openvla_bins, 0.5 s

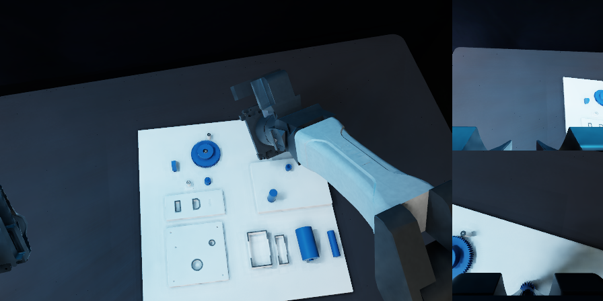R 78 -3 813, -21 -6 98, 91 -37 17, 12. L -288 104 522, -19 -41 89, 97 -21 11, 31. Camera 769, 0 -42 -91

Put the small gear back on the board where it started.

128 128 128 128 128 128 107 128 128 128 128 128 128 108
